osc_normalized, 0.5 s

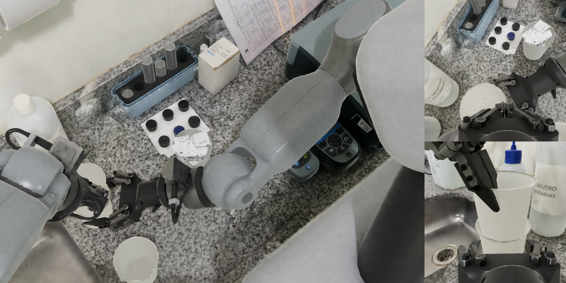R 451 185 46, 56 70 -44, 78 -63 0, 72. L 416 158 142, 24 -35 -91, -91 -41 -8, 4. Camera -8 238 1016, 38 -30 -87, -62 -79 0

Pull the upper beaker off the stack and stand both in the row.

[0.000, 0.000, 0.000, 0.000, 0.000, 0.000, -0.35, 0.002, 0.000, 0.136, 0.000, 0.000, 0.000, 1.00]
